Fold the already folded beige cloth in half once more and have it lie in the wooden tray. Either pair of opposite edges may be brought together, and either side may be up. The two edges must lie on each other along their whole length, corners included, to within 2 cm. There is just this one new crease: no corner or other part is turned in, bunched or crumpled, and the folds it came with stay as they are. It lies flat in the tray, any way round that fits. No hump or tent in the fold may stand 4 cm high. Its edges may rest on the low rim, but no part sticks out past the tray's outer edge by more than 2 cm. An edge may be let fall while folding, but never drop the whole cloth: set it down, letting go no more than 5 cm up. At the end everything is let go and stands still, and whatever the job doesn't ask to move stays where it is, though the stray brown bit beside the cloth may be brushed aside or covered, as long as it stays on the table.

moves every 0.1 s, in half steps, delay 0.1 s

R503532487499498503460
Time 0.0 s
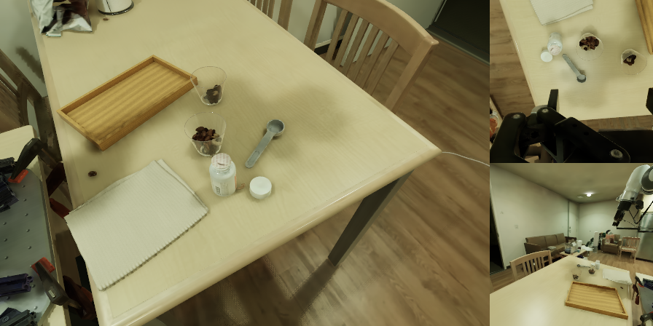C552 R450519336526596512459500591088e325475278

R505562475497494504460
R510610457495490507460
R518642442493486508465
R521664434493484508475
R521672429491484509485
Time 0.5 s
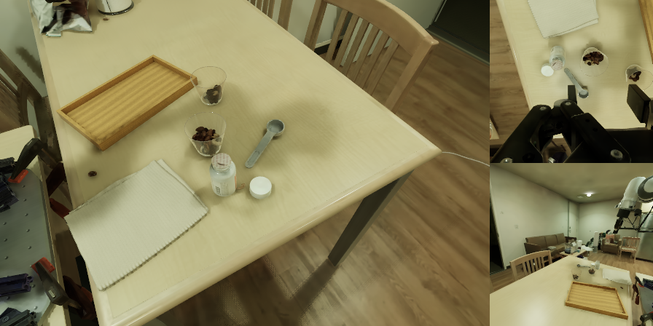C552 R451535331520597511456499590051e327474278

R521672427490484507494
R521670425490484507500
R522670424490484507500
R522670424491482509500
R523670426489482510500
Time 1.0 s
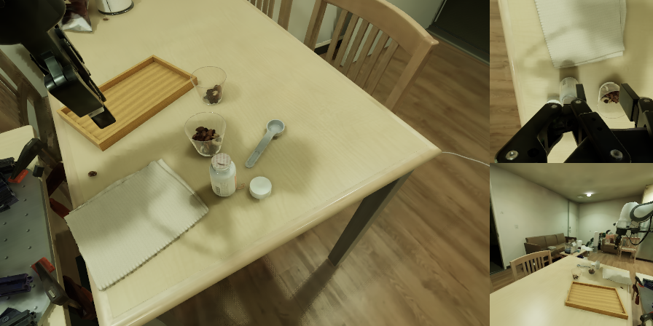C552 R453567319512599508448499585040e336469280

R525672425489482510500
R526674422487482511500
R525678420487482511500
R524660428487484511500
R524640436487486511500
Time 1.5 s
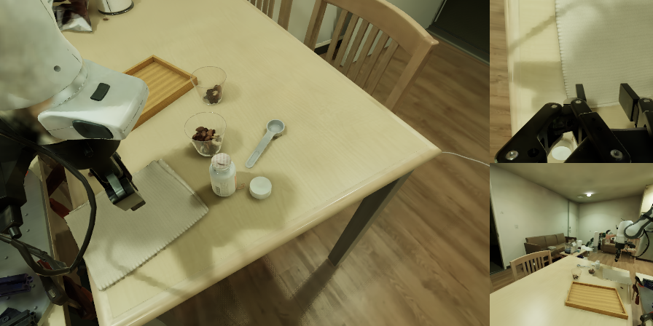C552 R455598306504600505440498580040e361460288

R524604454490490507500
R529574468493492504500
R526542480496494502500
R521520489
R519506493
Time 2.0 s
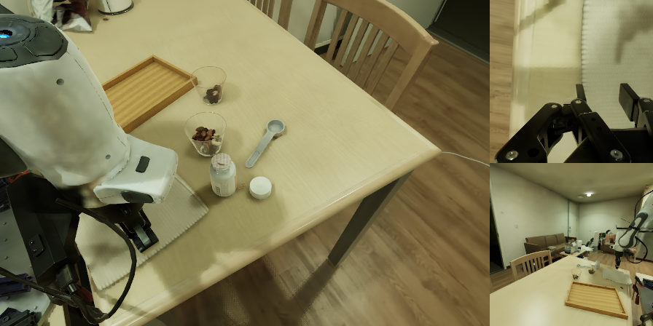C552 R456616299498600500436499577040e385461298

R516498496
R514496497
R511496499
R504498500
hold
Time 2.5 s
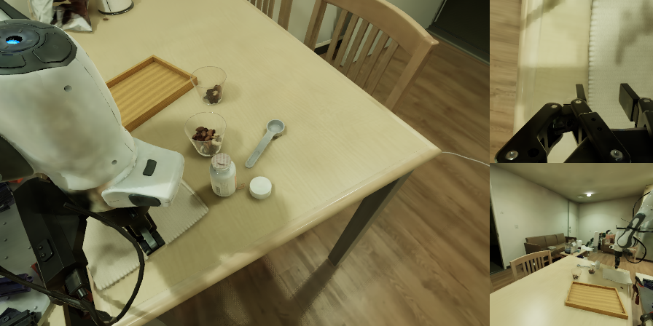C552 R458616299499600500435499576040e387461299

hold
hold
R499516503
R499526503
R499534503
R498534501
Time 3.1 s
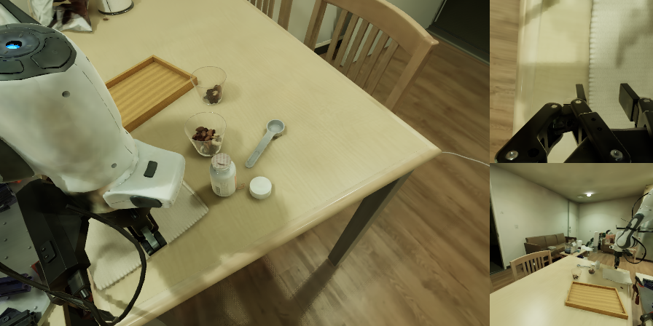C552 R459617299500600502436499576040e389462300

R498530501
R501526502
R504524503
R504522504
R504520503
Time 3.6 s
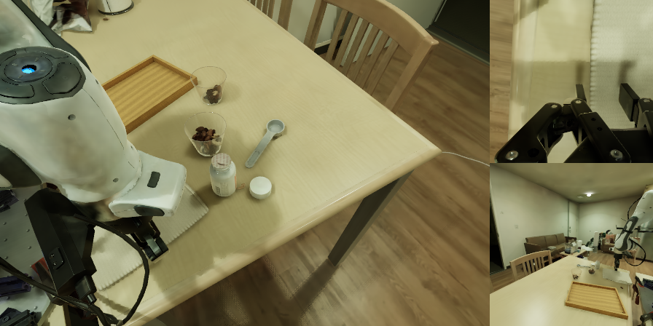C552 R458622299500600501436499576040e394463304

R503520501
R502514499
R504510498
R504504498
R504502498
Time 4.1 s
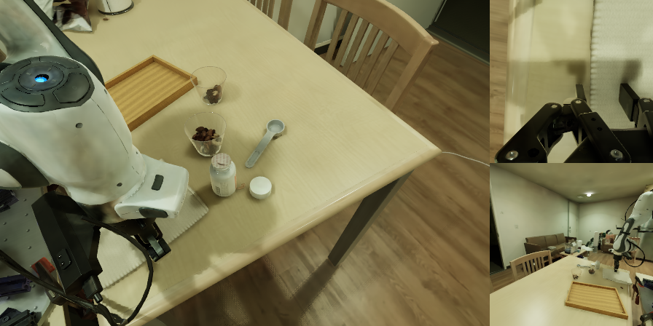C552 R458625299499600500435499576040e398465306

R502502499500500500460
R502502499500500500460
R502502499500500500463
R498502496500500500473
R493504499499500503483
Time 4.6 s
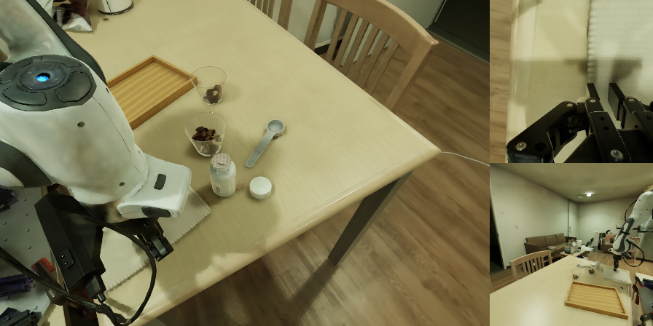C552 R460624299500600501435500576014e398465306

R492504502499500503491
R492504502498500501491
R494504501498500501491
R494504501
R494502501
R494502501
R494502501
R494502501
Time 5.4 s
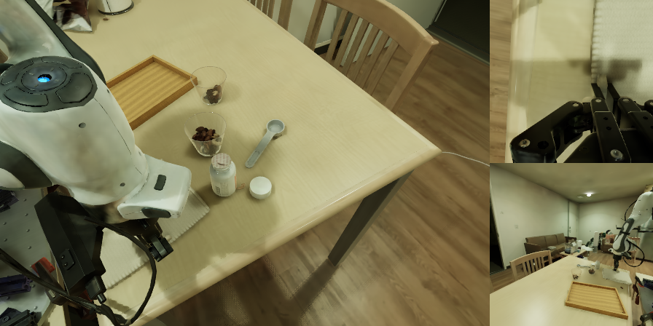C552 R459625299500600500435500576009e398465306

R494502501
R496502500
R496502500
R496502500
R496502500
R496502500
R496502500
R496502500
R496502500
R496502500
R496502500
R496502500
R485472510
R474442520
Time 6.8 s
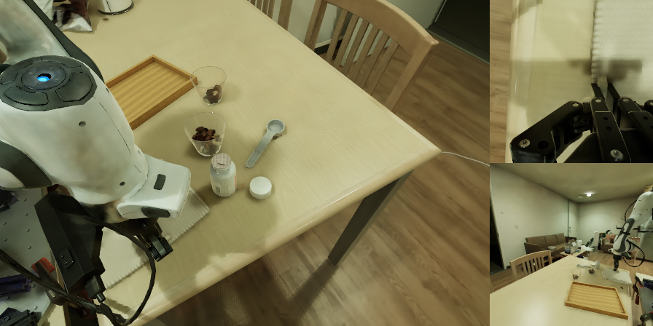C552 R459625299500600499435501576009e396464305

R458408537
R451376554509502500491
R445352570512504496491
R442340576511504495491
R434340582511504495491
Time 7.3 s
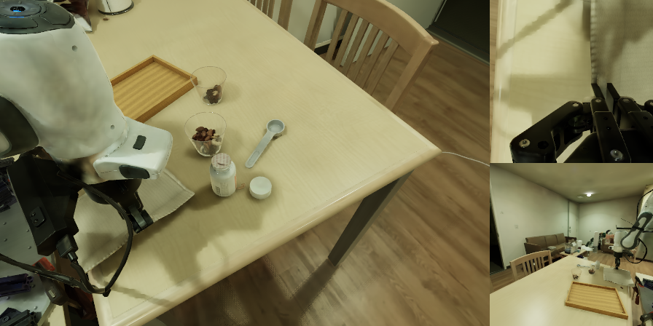C552 R452613306497600496434501575009e380461295

R430344584508502494491
R428358588508502494491
R424370594506502495491
R426396611509500496491
R427416626510496497491
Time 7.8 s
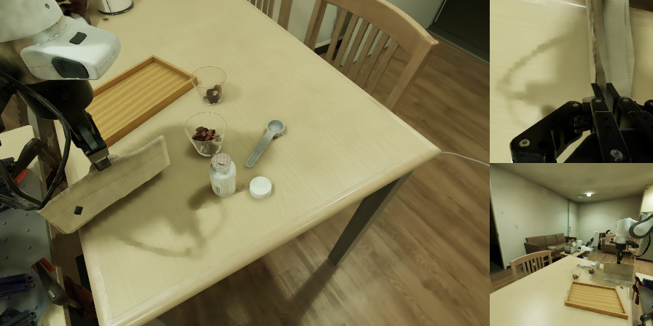C552 R440590323499600497435502576009e350463281

R436442637508492498491
R446462643507490501491
R462474647506488504491
R479478654504488504491
R496482661504488504491
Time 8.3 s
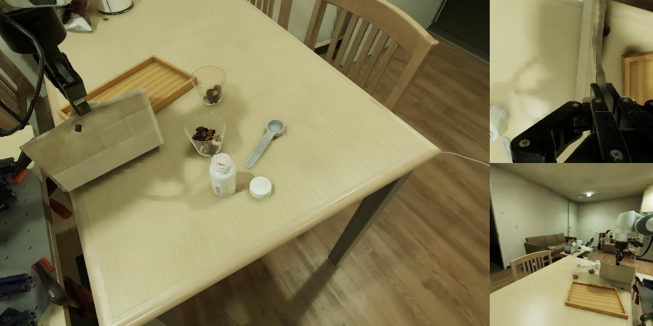C552 R428584347502600499430502571009e347465277

R505486667503488505491
R507490671503488505491
R506492674504488507491
R496490674504490507491
R484488674504492507491
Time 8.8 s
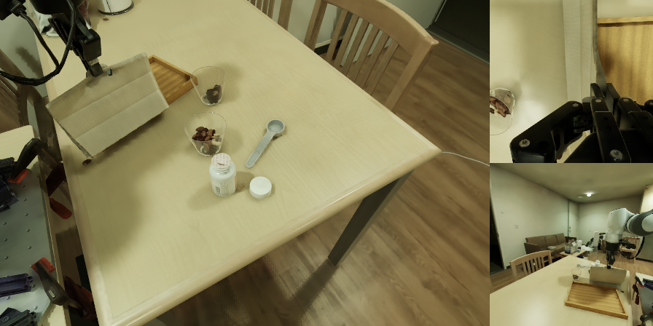C552 R426584373502600499424502564009e361460291

R467486666503496505491
R453486660504498504491
R438504640504500504491
R432522623505502506491
R439546597505502506491
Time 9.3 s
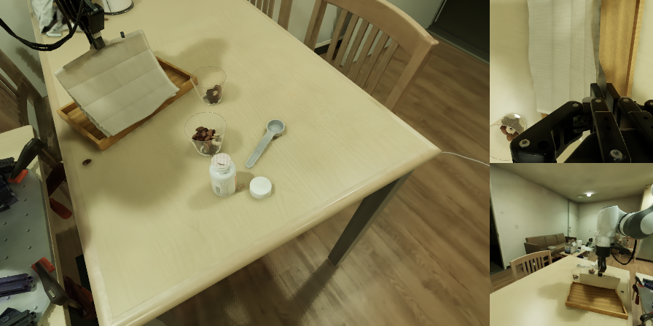C552 R418586398502600498421503561009e371459308

R449562577505502506491
R481566547505502506491
R508562525504502504491
R543542496
R566522476
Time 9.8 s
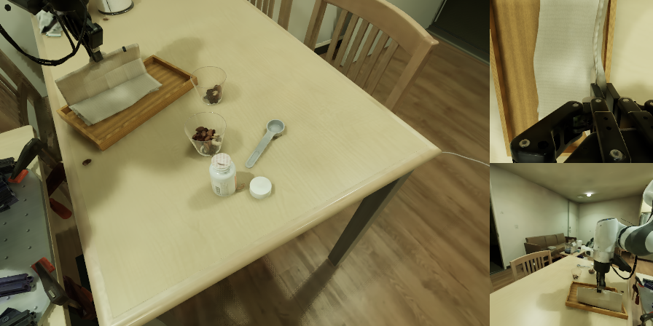C552 R410600407500600498421501562009e376462320

R586516457
R595514448
R590526448
R583536452
R568544466
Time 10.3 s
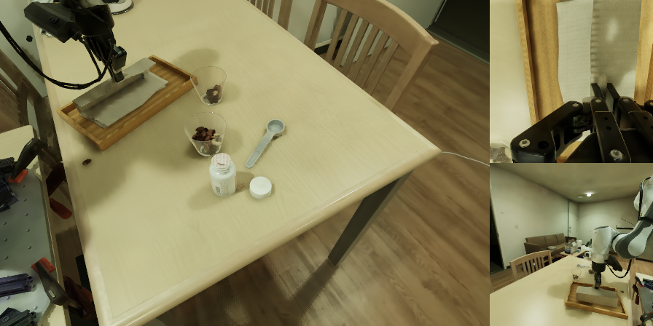C552 R423608397499600499423500564009e382463323

R555548477
R540544491
R530538498
R525520505
R524502508
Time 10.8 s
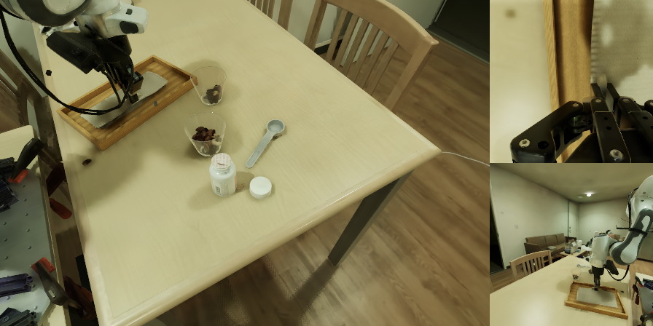C552 R428619391498600499423500563009e388466328

R525488510
R525482510
R525482510
R525482510
R522484509
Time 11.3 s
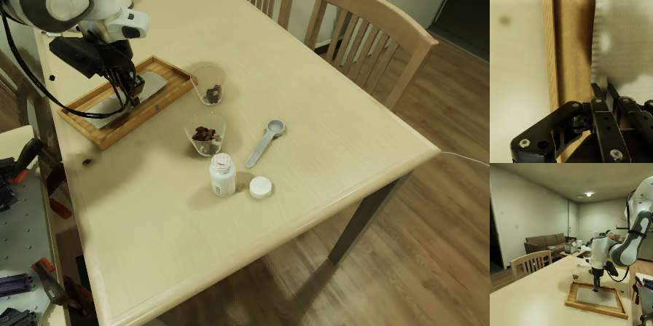C552 R429620392499600499422499563009e389467329

R516486505
R508490503
R500494500
R496494497
R496496497
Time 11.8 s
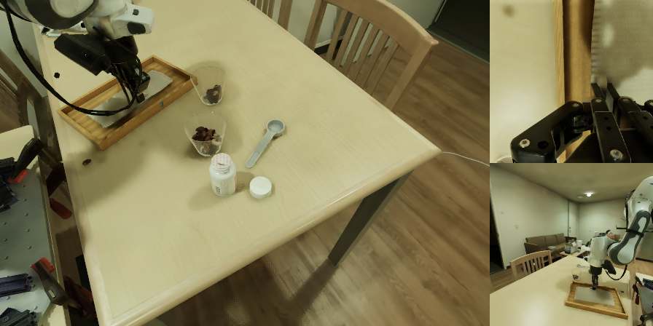C552 R432619393500600501421499562009e389467329

R496496497
R496498496
R494498496
R494500496
R494500496
R494500496
R494500496
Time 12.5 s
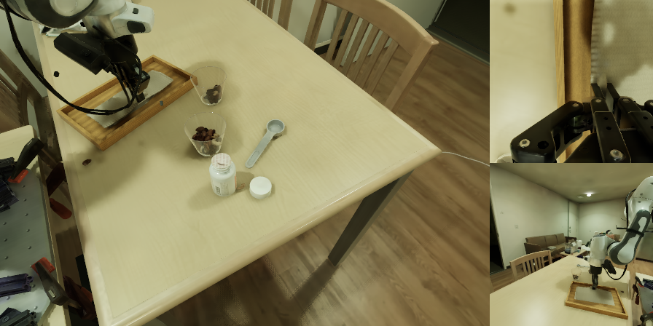C552 R432619393500600501421499562009e389467329

R496500497
hold
hold
hold
hold
R499500503500502500525
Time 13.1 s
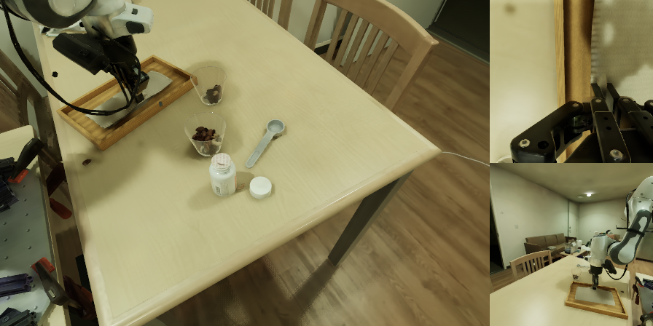C552 R431618392500600500421500562009e389467328

R499500503500502500525
R499500503500502500524
R499500503500502500515
R499500503500502500506
hold
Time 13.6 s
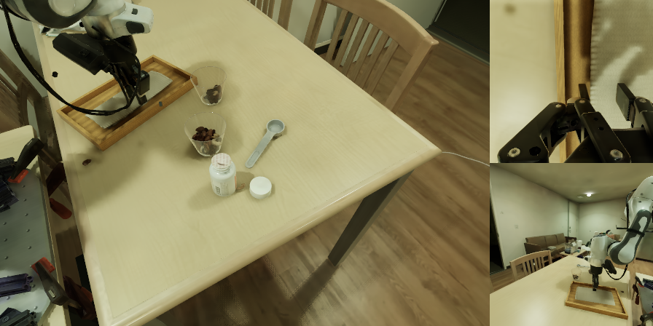C552 R431618392500600500421500562034e389467328

hold
hold
hold
hold
hold
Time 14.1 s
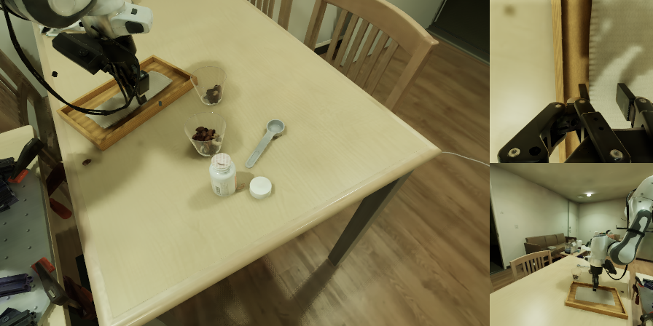C552 R431618393500600500422500562035e389467328

hold
R499460503
R496420504
R491376509500500500540
R487348511502498499540
R487344509502498499540
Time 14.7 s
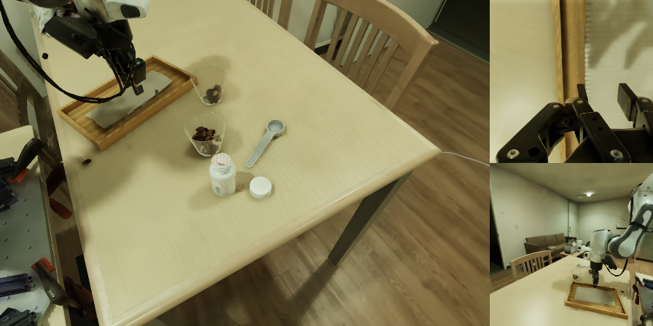C552 R431608393499600499422500563042e384464323

R487354506502498499540
R492404502502498499532
R496452500502498499523
R497488499500498500514
R500508500501498502505
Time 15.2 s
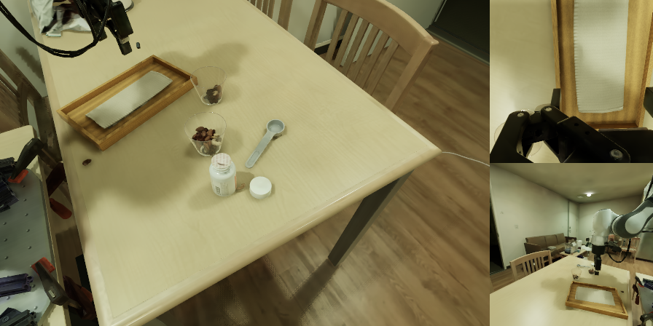C552 R429586394500600500422500563086e373460309

R500512500
R501512502
R504510503
R504508504
R504506504
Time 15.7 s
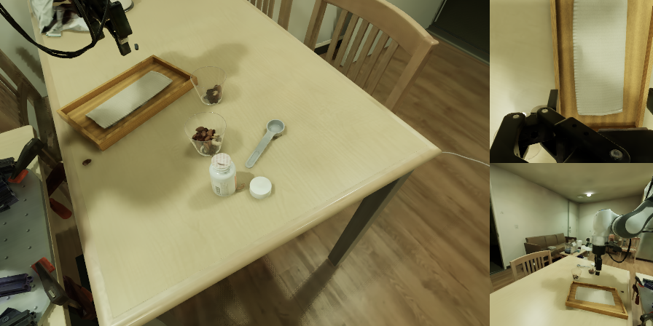C552 R428587394499600500422499563088e373460309

R507504505
R507502505
R506500504
R505498502
hold
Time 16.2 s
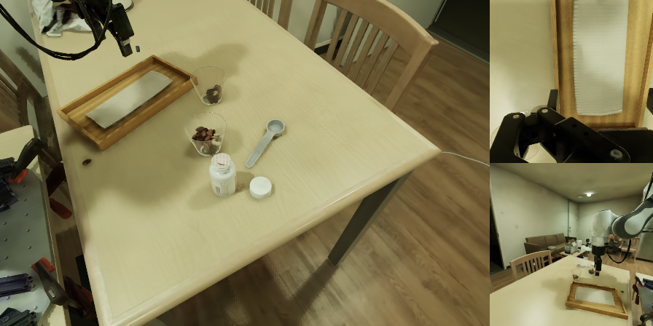C552 R429587394499600501422499562088e373460309

hold
hold
hold
hold
hold
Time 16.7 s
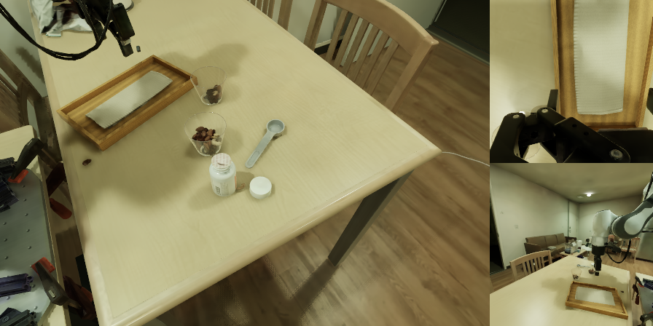C552 R429587394499600501422499562088e373460309

hold
hold
hold
hold
hold
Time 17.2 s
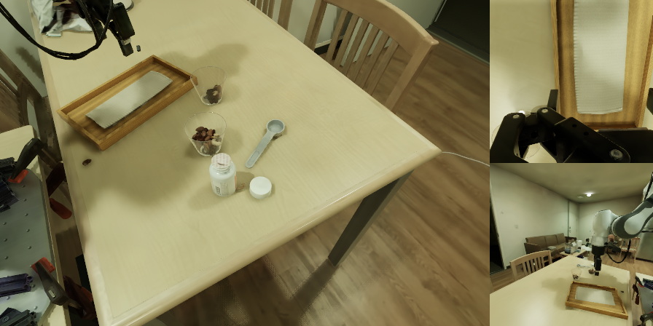C552 R429587395499600501422499562088e373460309

hold
hold
hold
hold
hold
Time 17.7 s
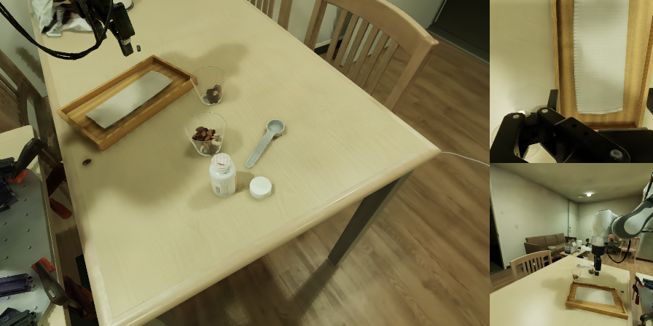C552 R429587395499600501422499562088e373460309

done
